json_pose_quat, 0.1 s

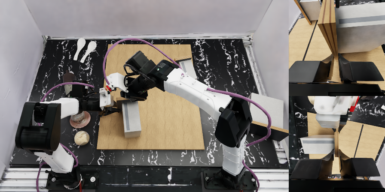R 279 79 170, 6 58 -81, 98 13 17, 13. L 289 140 61, 13 -94 -31, -98 -7 -19, 14. Camera -185 28 953, 51 0 -86, 0 -100 0
{"right": {"position": [0.279, 0.079, 0.170], "rotation": [0.170, -0.608, -0.732, -0.257], "gripper": 0.013}, "left": {"position": [0.289, 0.140, 0.061], "rotation": [0.340, 0.550, -0.592, 0.481], "gripper": 0.014}}

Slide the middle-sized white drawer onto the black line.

{"right": {"position": [0.281, 0.076, 0.164], "rotation": [0.159, -0.626, -0.725, -0.240], "gripper": 0.000}, "left": {"position": [0.291, 0.139, 0.063], "rotation": [0.360, 0.549, -0.576, 0.487], "gripper": 0.011}}
